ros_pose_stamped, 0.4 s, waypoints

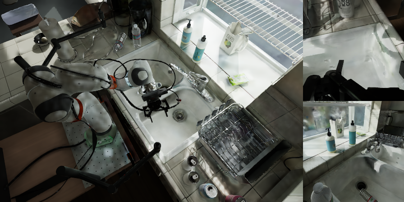R 306 -193 107, -8 -81 -59, -98 16 -10, 88. Camera 86 -480 1013, 23 41 -88, 87 -50 0
pose: {position: {x: 0.3062, y: -0.1930, z: 0.1073}, orientation: {x: 0.560, y: -0.693, z: 0.325, w: 0.317}}
gripper: {position: 0.0878}

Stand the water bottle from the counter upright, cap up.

pose: {position: {x: 0.2832, y: -0.0169, z: 0.1148}, orientation: {x: 0.581, y: -0.775, z: 0.188, w: 0.161}}
